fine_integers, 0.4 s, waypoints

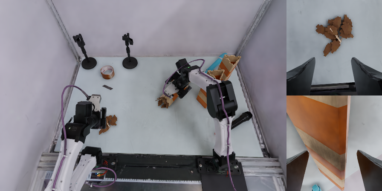R 472 -135 44, 23 27 -94, 63 69 35, 85. L 179 294 145, 66 -4 -75, -6 -100 0, 61. Camera -184 21 963, 53 6 -85, 4 -100 -4
47243,-13476,4389,10825,27795,5174,8512,17861,29425,14459,29184,-893,11095,6087

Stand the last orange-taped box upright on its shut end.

46695,-13692,1997,11172,28126,4808,8580,17874,29424,14495,29184,-893,11095,6050
